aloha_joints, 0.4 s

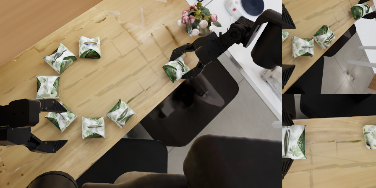R joints -95 -51 115 -104 -23 6 64, 385 -116 58, -22 28 -93, 78 63 0, 56. L joints 68 36 60 -154 19 18 -80, 151 237 158, 9 -67 -74, -99 -13 0, 70. Camera 112 215 841, 20 -25 -95, 6 -96 27
[1.188, 0.621, 1.042, -2.681, 0.337, 0.317, -1.394, 0.65, -1.653, -0.881, 2.006, -1.818, -0.409, 0.102, 1.109, 0.52]

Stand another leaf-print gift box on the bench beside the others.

[1.188, 0.621, 1.042, -2.681, 0.337, 0.317, -1.394, 0.65, -1.658, -0.879, 2.001, -1.870, -0.435, 0.187, 1.072, 0.48]
